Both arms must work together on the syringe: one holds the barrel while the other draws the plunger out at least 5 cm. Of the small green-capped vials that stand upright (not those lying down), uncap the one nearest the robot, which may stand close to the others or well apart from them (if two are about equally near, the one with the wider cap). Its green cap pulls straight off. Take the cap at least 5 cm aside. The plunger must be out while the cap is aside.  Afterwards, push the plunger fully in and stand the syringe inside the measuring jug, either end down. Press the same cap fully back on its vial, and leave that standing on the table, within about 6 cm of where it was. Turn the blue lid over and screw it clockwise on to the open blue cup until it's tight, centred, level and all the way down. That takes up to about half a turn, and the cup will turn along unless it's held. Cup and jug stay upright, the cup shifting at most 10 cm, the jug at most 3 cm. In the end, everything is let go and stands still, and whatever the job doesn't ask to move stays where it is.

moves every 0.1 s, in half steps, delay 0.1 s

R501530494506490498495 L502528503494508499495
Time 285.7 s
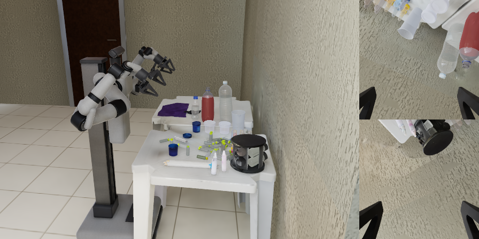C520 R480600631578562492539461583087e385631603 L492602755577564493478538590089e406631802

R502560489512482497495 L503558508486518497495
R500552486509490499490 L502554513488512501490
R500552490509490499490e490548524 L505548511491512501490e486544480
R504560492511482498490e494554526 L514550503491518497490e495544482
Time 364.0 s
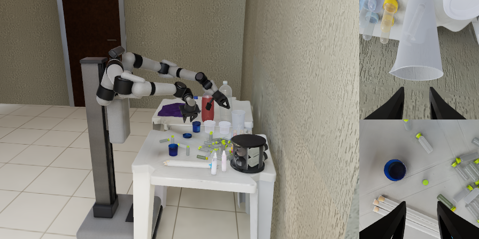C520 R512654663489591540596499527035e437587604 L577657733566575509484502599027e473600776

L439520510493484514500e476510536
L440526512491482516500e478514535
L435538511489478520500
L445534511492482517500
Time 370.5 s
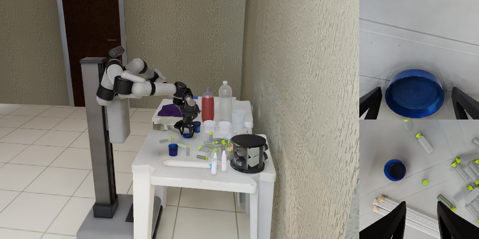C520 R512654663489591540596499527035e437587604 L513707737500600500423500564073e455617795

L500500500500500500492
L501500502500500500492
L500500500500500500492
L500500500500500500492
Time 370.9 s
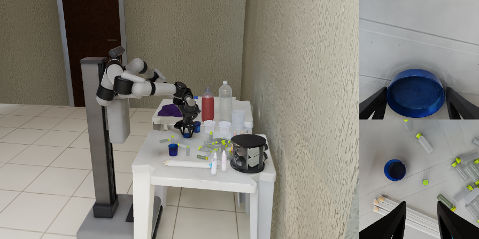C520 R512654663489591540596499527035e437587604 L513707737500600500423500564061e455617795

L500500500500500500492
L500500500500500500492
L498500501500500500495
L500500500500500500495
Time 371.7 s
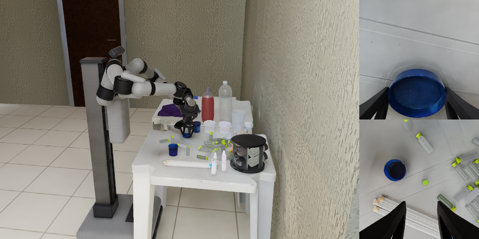C520 R512654663489591540596499527035e437587604 L513707737500600500423500564059e455616795

R498498511508492490540 L498470501
R497496521515484480540 L500442500
R497496524517482476531 L499420498497498502500
R501496519514486478512 L503418501494498502500
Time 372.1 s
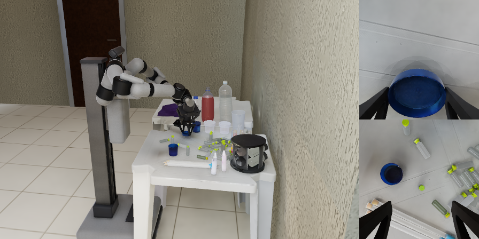C520 R511654666494588546593488534073e435588603 L513698735500600499424501565059e454612796

R501494516511488480505 L499430503494498502500
R500494522514484478500 L494442495483498507500
R500494524519480475500 L487446485470498513500e478480517
R498496526521480474500 L489456483465496512500e478488517
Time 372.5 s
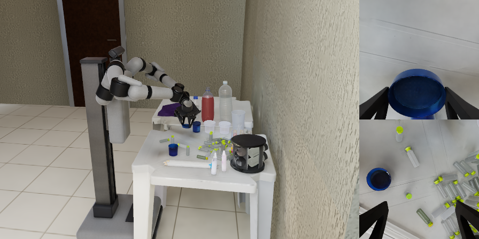C520 R511653671502583555585470543075e434590602 L513685734496599487423505563059e451606798

R496496527521480474500 L484472484463496513500
R496494527520480472500 L474484484464498518500
R496494527518480473500 L487478485464496515500
R495496525519478475500e503536493 L493472486465494512500
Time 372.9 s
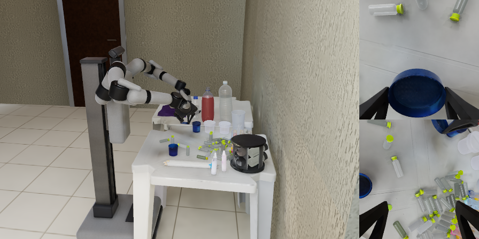C520 R511652676508574566571449548075e433594600 L510679729487592462421514560059e448605801

R495496525521478474500e505542494 L490472482465496512500
R492502524522478475500 L487474485466496514500
R489504527520478476500 L492472484463496513500
R492498527520478476500 L492472484463496513500
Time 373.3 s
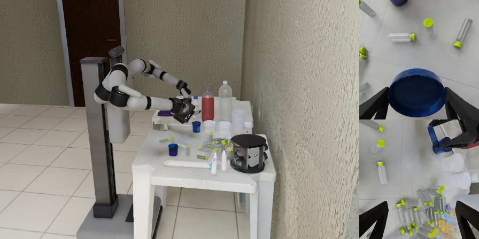C520 R509652681509563577552431550075e434601599 L507673725480578440419522555059e447605802

R494498523519478475500 L492474484464494515500
R492500524521478474500 L489472481464496515500
R490500524522478475500 L492470481463496513500
R485502525520478476500 L492470481463496513500e493534505
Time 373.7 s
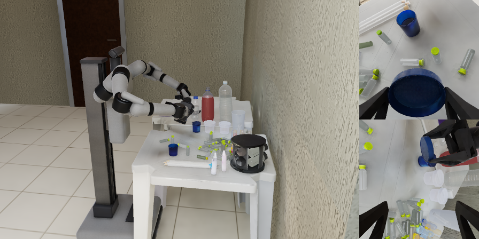C520 R508651685506550586531417546075e437609600 L505668722476558423416527547059e446608802

R485504525520478476500 L490472478463496513500e494538502
R481502525521478474500 L483474478464498515500
R480504524521480474500 L481474476462500516500
R475504524519480475500e496580515 L488472479461498514500
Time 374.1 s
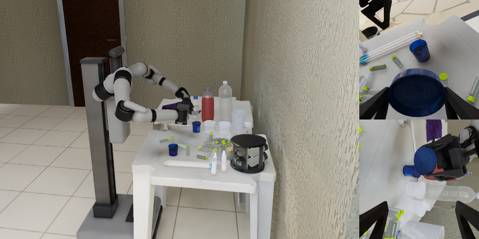C520 R505653689502539592508408538075e438620602 L503662717473535410413530538059e446614802

R469502529521478474500e495588521 L489472481461498514500
R469502529520480476500 L488474482466498514500
R471506525516484482500 L490480485472498512500
R476498519513488484500 L491484487477500509500
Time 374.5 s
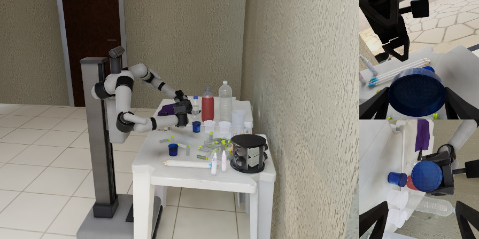C520 R500654694496528596488405527075e437633605 L501657714473512404410531530059e445620801

R485496513509492489500 L494488492485500506500
R487498509507494493500 L495490493489500505500
R487496509508494490500 L497488495489500505500
R485496510508494490500 L494488492485500506500e493524497
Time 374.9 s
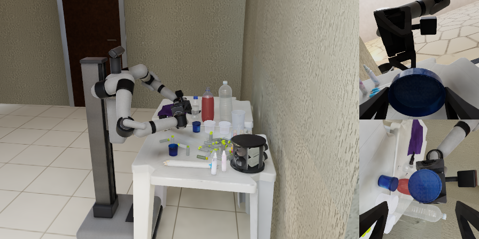C520 R498654695493524597480405522075e436640608 L501655713473503404409530527059e445624801

R485498510508494490500 L494488492485500506500e493526497
R485498510508494490500 L494488492485498506500
R490498507505496494500 L495488493491500504500
R493498505e497516509 L501490497
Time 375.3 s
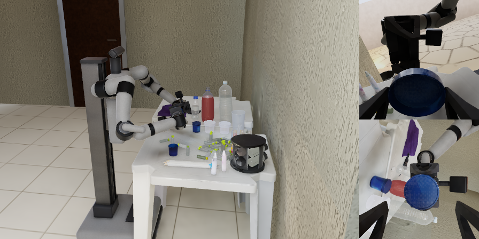C520 R496654697491520598474405517075e435645610 L500654712474495404407529524059e444627800

L502492499
L501494497
L501494497
L501494497
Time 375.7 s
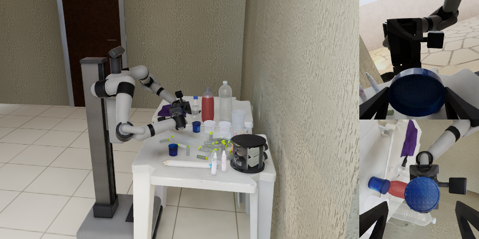C520 R496654697491520598474405517075e435647611 L500654712474494404407529524059e444627800

L500496500
hold
hold
hold
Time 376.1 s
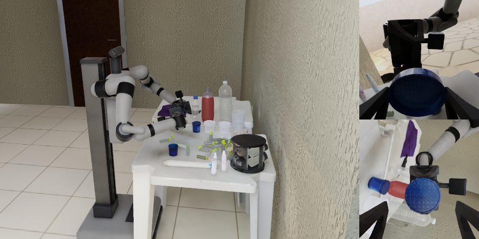C520 R495654697491520598473405517075e435647612 L500654712474493404407529524059e444627800

R506500523
R512502543
R507500539
R515498529
R516502530
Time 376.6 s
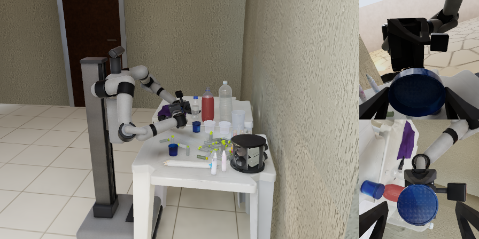C520 R496653704490519598473405516075e437649615 L500654712474493404407529524059e444627800

R514504531
R511500527
R511502519
R508504516
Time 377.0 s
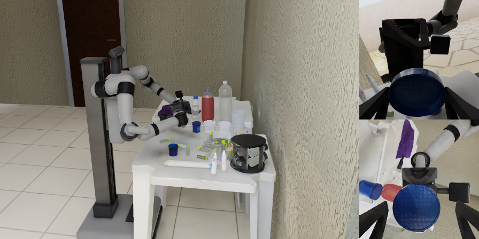C520 R497653709489518598473405515075e440649617 L500654712473493404407529524059e444627800

R508506516
R508506516
R508506516
R509504513
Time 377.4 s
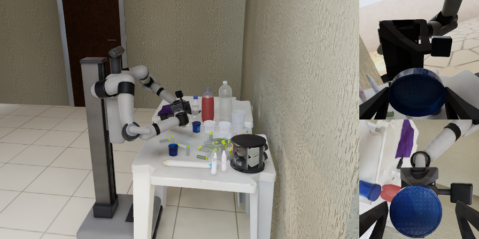C520 R498653712489518598473405515075e441650619 L500654712473493404407529524059e444627800

R507504507
R505504504
R504504502
R504504502
R503504501
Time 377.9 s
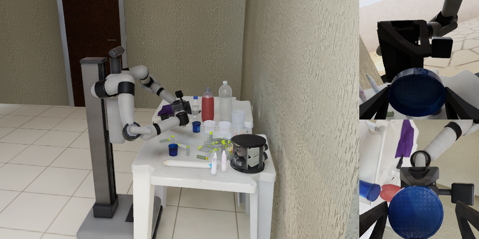C520 R498653713490518598473405515075e442650619 L500654712474493404407529524059e444627800

R503504501
hold
hold
hold
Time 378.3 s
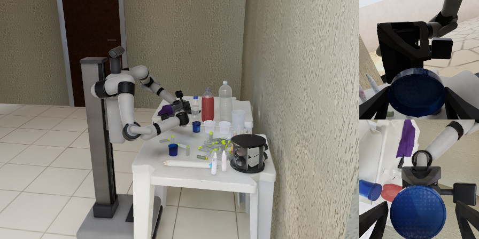C520 R498654713490519598473405516075e442650619 L500654712474493404407529524059e444627800

R500500500500500500495
R500500500500500500495
R502500499500500500495
R500500500500500500490
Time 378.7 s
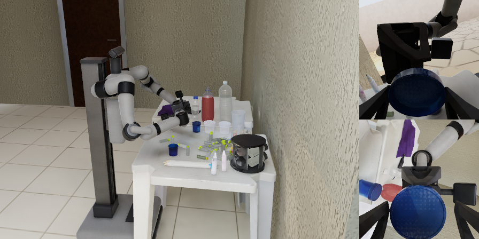C520 R499654713490519598473405516072e442650619 L500654712474493404407529524059e444627800

R500500500500500500495
R500498500502500499490
R498496501503500501490
R498498501501500502490
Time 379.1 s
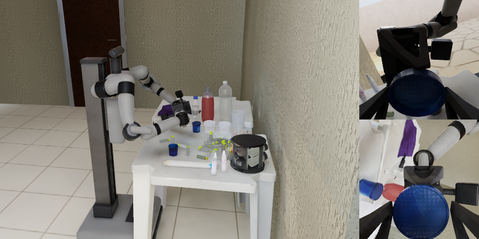C520 R499655713491520597472405517060e442650619 L500654712473493404407529524059e444627800

R500496500500500500490
R500496500503500501495
R500498500503500501495
R500498500502500499495
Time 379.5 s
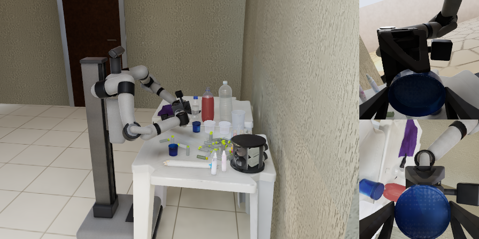C520 R499655713491521597473405517059e442650619 L500654712473493404407529524059e444627800

R498496501502498499505
hold
hold
hold
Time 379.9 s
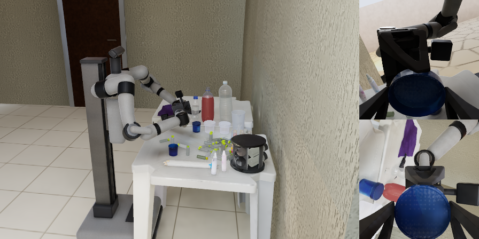C520 R499655713490520597473405517059e442650620 L500654712473493404407529524059e444627800

hold
L499500498500500500524
L500500500500500500524
R501504497 L500500500500500500516
R501506497
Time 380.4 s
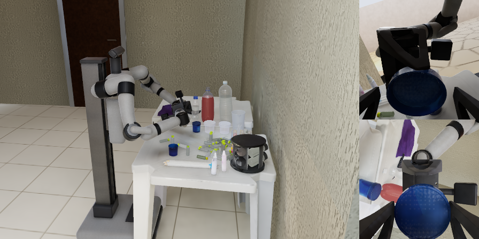C520 R499654713490519598472405515059e442650620 L500654712473493404407529524082e444627800

R502506496
R501504497
hold
L507502522
L512502543
R496502476495504503500 L510512546503490505500
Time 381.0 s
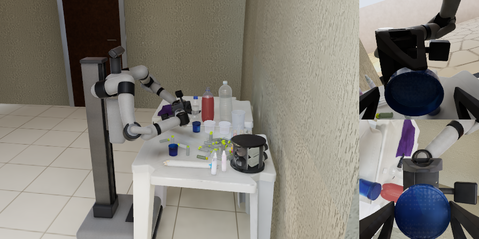C520 R499654713490519598472405515059e441649618 L501653714472492404408529524082e443626801

R490502454491506508500 L498524540508484509500
R493510447481510515500 L481532511510478515500
R498520458475514520500 L469532483511476517500
R498518465470514520500 L460534469512476518500
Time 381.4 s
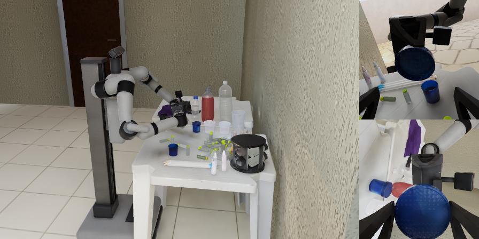C520 R498656705494527596483405526059e438642611 L499657717487496401403521512082e441620803

R497518463471514522500 L464536472514476517500
R498516462471516522500 L465536473514474517500
R498516462471516522500 L465536470514474517500
R497518463469514521500 L465536470513474515500
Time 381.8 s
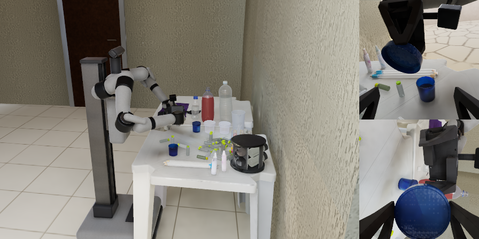C520 R498659698499545590502411545059e437629603 L492664710505503400401509495082e437615805

R498516462469514521500 L467534469512474514500
R500514464471514522500 L467534467511472512500
R500514464471516522500e488460486 L469534465511470512500
R497516463471516522500e488466489 L471532464510470510500
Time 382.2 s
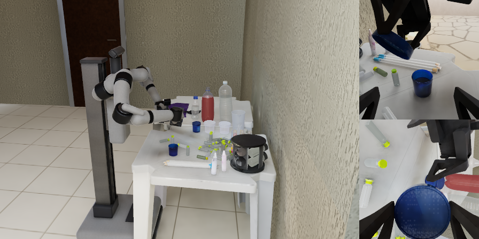C520 R498663691499562579521423561059e435618600 L486670703524512404403501476082e435615805

R495516465474516522500 L474532462507470507500
R497516463471516522500 L476530458506470505500
R495514465471514522500 L474526455505470504500
R496512466474514522500 L478526454504470502500
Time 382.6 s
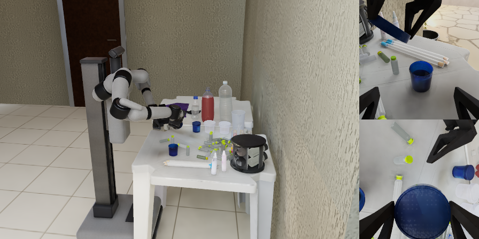C520 R497666684496575566539441570059e434612599 L481677696544519412410500456082e432624804

R498514465473516524500 L480530456504468502500
R495516465473516524500 L485538457503468505500e461602464
R497514463471514522500 L491544458503468505500e410626450
R496514466473514521500 L501550466502472503500
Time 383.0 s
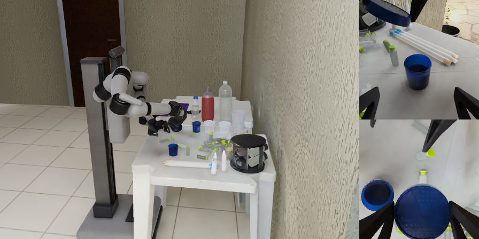C520 R497669677490586551554462575059e434607599 L479685687561523424422502438082e424641798

R496512473477512520500 L496550473499478506500
R497510478484510516500 L498540482501486504500
R498508479485508513500 L508530490503488501500
R495508482485508513500e504506502 L506526491501488502500
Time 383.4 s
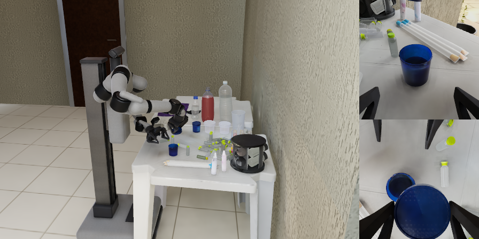C520 R496671671484590540563479574059e434605599 L479691683568524431429500430082e411656789

R497508485486508512500e506508501 L503528493501490502500e448532463
R499506488490508510500 L502522496503492501500e446528464
R494504499496502508500 L498514494
R494506495494502509500 L497506495
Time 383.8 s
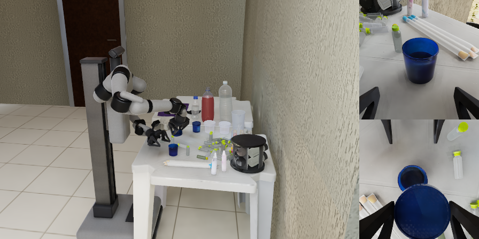C520 R497672668480592533568488572059e435605599 L479696682572526435433499426082e404661783

R493506490490504510500 Le471508486
R497508488488508511500 Le464508483
R498506487490506510500 L497502499
R496506491493504507500 L493502497
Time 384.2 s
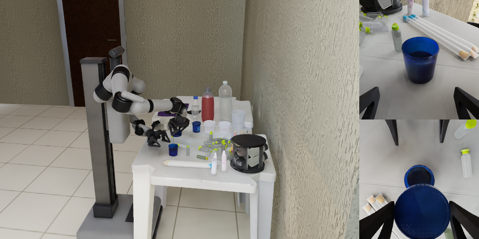C520 R496673666476593528571497570059e436605600 L479696682572526435433500426082e400662781

R496502498
Re504488502
Re504490502
hold
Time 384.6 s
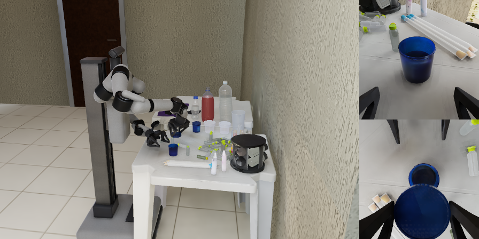C520 R495674665474593526572501570059e437605600 L479696682572526435433500426082e399662781

hold
hold
hold
hold
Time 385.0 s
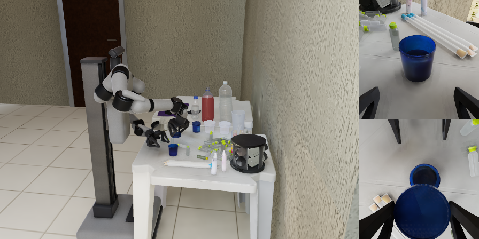C520 R496673665474593526572500570059e438605601 L479696682572526435433500426082e399663780

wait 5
R501504502500486500500 L509504492
R503504505500472500500 L519508485
R503506508498462501500 L526512478
R508504509499460498500 L528516474e490528454
R506506508500460500500 L526514470e484528448
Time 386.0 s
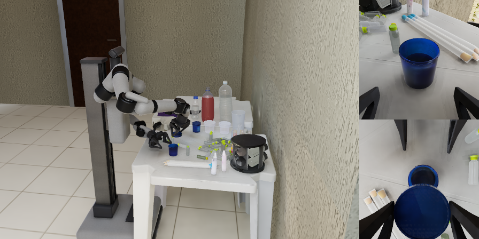C520 R497674667469593520555500584059e442607603 L484698678572525435433501426082e399666776

R506508508500462500500e539500529 L526514475
R506508508499462498500e540492531 L523514477
R507502507497460499500 L523512477
R511496509499460498500 L523506477e497516461
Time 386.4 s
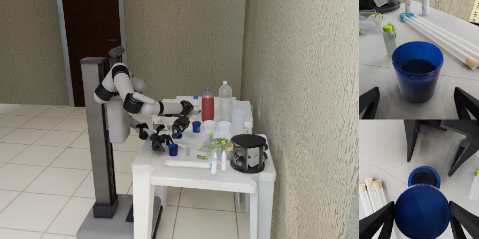C520 R497676668464593511530500595059e449609609 L489700674572525436434500425082e398670768

R510502510499462498500 L520508476e493516458
R504510509499462498500e539480539 L519510482
R500514507499460498500 L515512483
R499514506502470499500 L508508490
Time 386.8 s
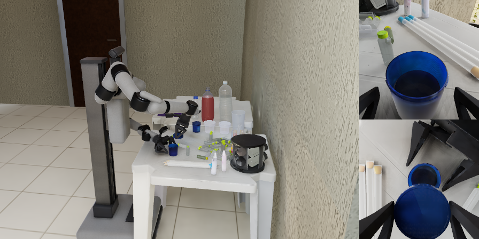C520 R498678669462593501504501600059e456608615 L493702670572526436433500425082e399673762

R497516502500484500500e516486520 L504500495
R493518497497490499500e511480517 Le493502493
R498512497499490498500 Le493502493
R502508499499490498500
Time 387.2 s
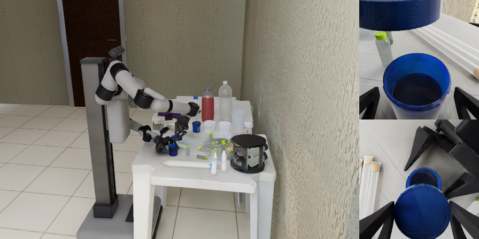C520 R497681670462593498495500600059e459607619 L493702669572525435433500426082e399673761

R498514497499490498500
R497514495499492498500e508482516
R495510496e507478514
R501502494
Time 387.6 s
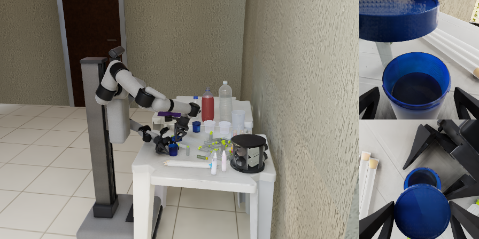C520 R495684670461592497491499600059e460606620 L493702669572525435433500426082e399673760

R507494500
hold
hold
hold
hold
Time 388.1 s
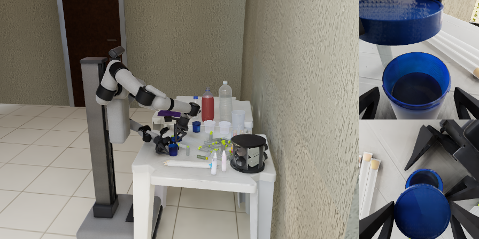C520 R496683670462593496490500600059e460604621 L493702669572525435433500426082e399673760

hold
hold
hold
L500500500500500500460
L500500500500500500460
